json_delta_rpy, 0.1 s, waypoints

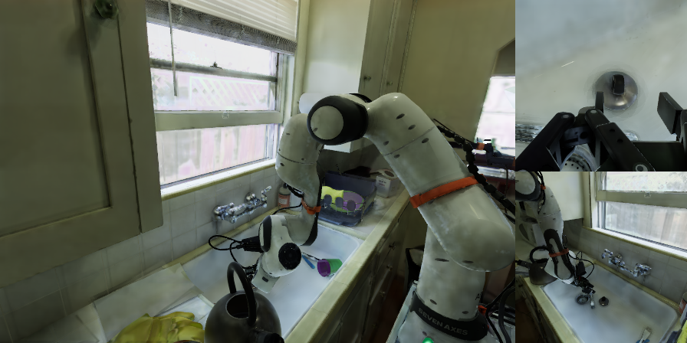R 555 -7 -36, 65 -35 -67, -45 -89 3, 56. Camera 13 621 609, 64 -72 -28, -74 -67 3

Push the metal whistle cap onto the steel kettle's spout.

{"arm": {"position": {"x": 22.0, "y": -15.8, "z": -61.1}, "rotation": {"roll": 0.1, "pitch": -3.5, "yaw": -1.4}}}
